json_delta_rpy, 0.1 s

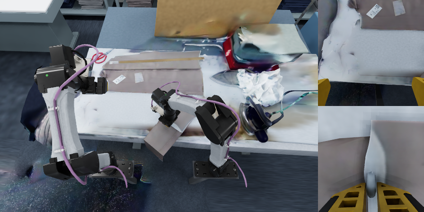R 238 -32 16, -3 -2 -100, 78 -63 -1, 8. L 272 294 309, 48 1 -88, -1 -100 -1, 93. Camera -118 7 880, 47 2 -88, 1 -100 -2

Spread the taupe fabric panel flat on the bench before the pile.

{"right": {"position": {"x": -0.3, "y": -0.1, "z": -0.3}, "grip": 0.00}}
